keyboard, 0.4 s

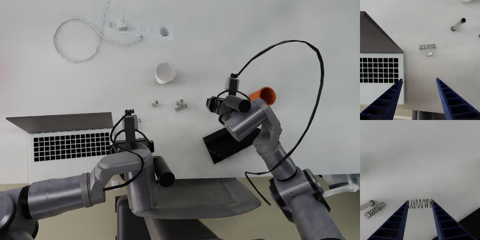R 358 842 175, 4 92 40, 99 2 -14, 44. L 33 788 24, -5 93 37, 99 0 12, 64. Camera 912, 25 96 12, 97 -25 0

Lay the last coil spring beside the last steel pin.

R> a51 r5 s23 i4 q15 x3
